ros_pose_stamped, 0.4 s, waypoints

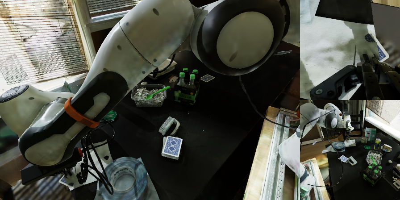R 619 445 23, -1 0 -100, 38 92 -1, 8. Camera 193 488 554, 50 -62 -61, -80 -60 -5
pose: {position: {x: 0.6194, y: 0.4451, z: 0.0229}, orientation: {x: -0.195, y: -0.981, z: 0.002, w: 0.007}}
gripper: {position: 0.0083}

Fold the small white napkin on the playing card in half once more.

pose: {position: {x: 0.6198, y: 0.4448, z: 0.0246}, orientation: {x: -0.194, y: -0.981, z: -0.004, w: 0.001}}
gripper: {position: 0.0003}
